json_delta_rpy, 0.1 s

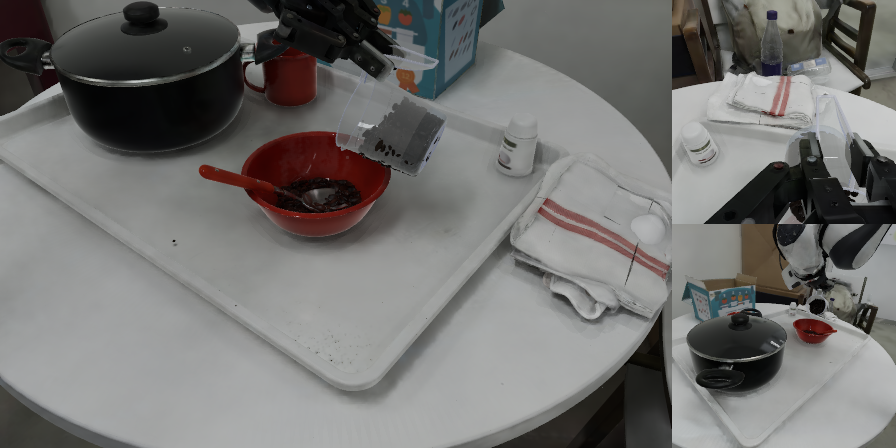R 659 -131 188, 30 -82 -49, -94 -33 -2, 25. Camera 275 -475 418, 52 56 -64, 73 -68 0

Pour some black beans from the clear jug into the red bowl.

{"arm": {"position": {"x": 0.0, "y": 1.0, "z": 0.5}, "rotation": {"roll": -0.3, "pitch": -0.3, "yaw": 0.5}, "grip": 0.00}}
